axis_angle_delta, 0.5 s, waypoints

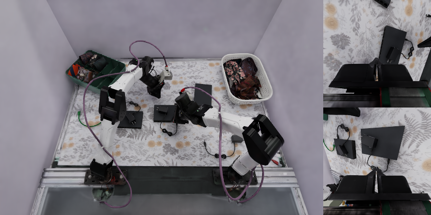R 268 -22 80, 49 40 -78, 6 -90 -42, 0. L 422 51 73, -9 -64 -76, -95 -16 25, 0. Camera -188 19 950, 52 2 -85, 0 -100 -2

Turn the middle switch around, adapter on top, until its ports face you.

right position: 0.3 0.7 -4.4; rotation: -0.63 -0.53 -0.57 2.3
left position: 0.1 -1.0 -3.6; rotation: -0.78 0.61 0.11 6.6
